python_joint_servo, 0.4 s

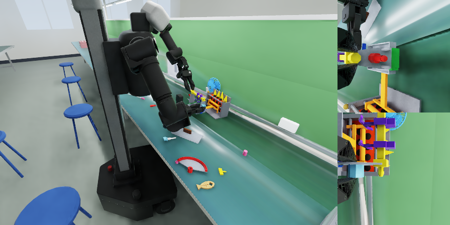R joints 156 -144 -90 -91 -22 -33 -68, 418 -71 113, 99 14 0, 14 -99 0, 25. L joints 54 132 19 -115 -107 7 18, 394 104 172, 10 -69 -72, 99 15 0, 18. Camera -78 -940 647, 23 83 -51, 96 -27 0
right.servo_j([2.715, -2.506, -1.576, -1.597, -0.392, -0.575, -1.187])
right.gripper.move(0.025)
left.servo_j([0.950, 2.305, 0.335, -1.999, -1.861, 0.130, 0.308])
left.gripper.move(0.018)

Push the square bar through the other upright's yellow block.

right.servo_j([2.717, -2.505, -1.576, -1.599, -0.392, -0.574, -1.188])
right.gripper.move(0.040)
left.servo_j([0.949, 2.306, 0.336, -2.000, -1.860, 0.129, 0.307])
left.gripper.move(0.033)
